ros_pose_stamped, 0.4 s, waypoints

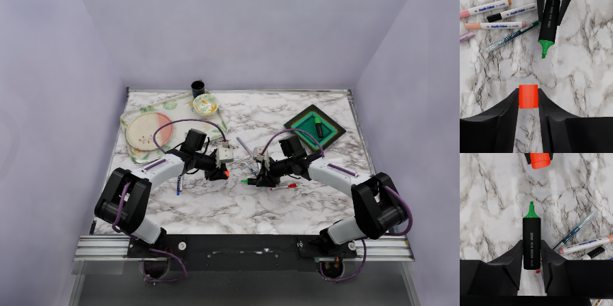R 229 -65 78, 1 80 -59, 99 -11 -13, 26. L 255 60 88, 4 -84 -54, -99 -9 7, 26. Camera -160 54 966, 50 -1 -87, 0 -100 1
right_pose: {position: {x: 0.2294, y: -0.0651, z: 0.0782}, orientation: {x: -0.683, y: -0.575, z: -0.295, w: 0.340}}
right_gripper: {position: 0.0258}
left_pose: {position: {x: 0.2553, y: 0.0596, z: 0.0885}, orientation: {x: 0.659, y: -0.580, z: 0.331, w: 0.346}}
left_gripper: {position: 0.0256}

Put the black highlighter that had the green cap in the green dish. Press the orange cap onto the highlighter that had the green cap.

right_pose: {position: {x: 0.2603, y: -0.0530, z: 0.1012}, orientation: {x: -0.639, y: -0.593, z: -0.350, w: 0.343}}
right_gripper: {position: 0.0000}
left_pose: {position: {x: 0.2663, y: 0.0440, z: 0.1057}, orientation: {x: 0.635, y: -0.590, z: 0.359, w: 0.345}}
left_gripper: {position: 0.0000}
